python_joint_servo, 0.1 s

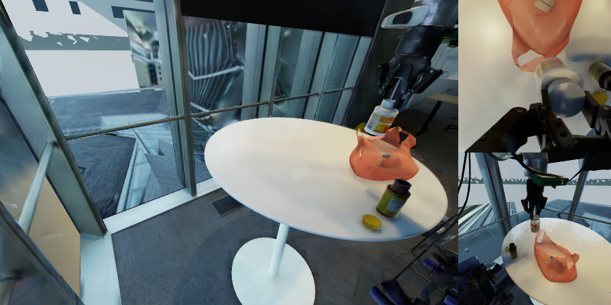R joints 46 -13 -54 -124 -10 116 -79, 505 -89 274, 3 3 -100, -97 22 -2, 39. Camera 303 562 392, 74 -47 -49, -53 -85 2
arm.servo_j([0.806, -0.219, -0.940, -2.159, -0.181, 2.029, -1.382])
arm.gripper.move(0.039)

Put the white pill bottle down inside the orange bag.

arm.servo_j([0.778, -0.125, -1.000, -2.076, -0.138, 1.986, -1.327])
arm.gripper.move(0.000)
